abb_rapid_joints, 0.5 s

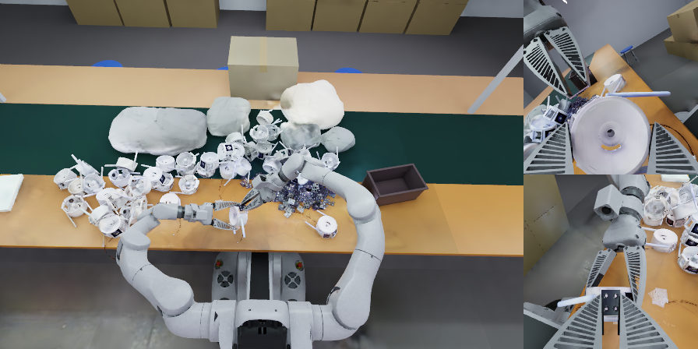R joints 21 -28 -126 -76 69 3 59, 498 78 217, -22 66 -71, 95 32 0, 21. L joints 12 56 124 -57 -57 -71 -45, 483 119 146, 9 -95 -30, -87 7 -49, 108. Camera -92 16 1373, 55 -1 -83, 1 -100 2
T_ROB_R: MoveAbsJ [20.9,-27.9,-126.0,-75.6,69.5,2.9,59.3], vmax, fine, tool0;
T_ROB_R: g_MoveTo 20.9;
T_ROB_L: MoveAbsJ [12.4,55.8,124.1,-57.4,-57.3,-70.9,-45.5], vmax, fine, tool0;
T_ROB_L: g_MoveTo 108.1;

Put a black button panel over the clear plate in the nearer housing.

T_ROB_R: MoveAbsJ [19.9,-27.3,-126.4,-75.2,69.1,3.1,58.5], vmax, fine, tool0;
T_ROB_R: g_MoveTo 16.5;
T_ROB_L: g_MoveTo 67.8;
